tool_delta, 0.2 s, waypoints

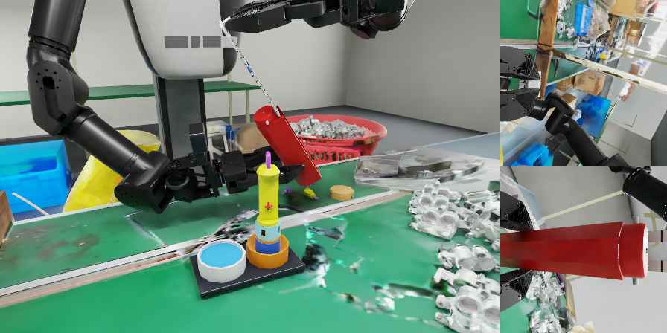R 99 218 630, 98 -15 9, 13 33 -93, 47. L -27 -47 516, -97 22 -6, -14 -33 93, 10. Camera 366, -1 34 94, 100 2 0

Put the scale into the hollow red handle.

R500500500500500500484 L495500498500500500490
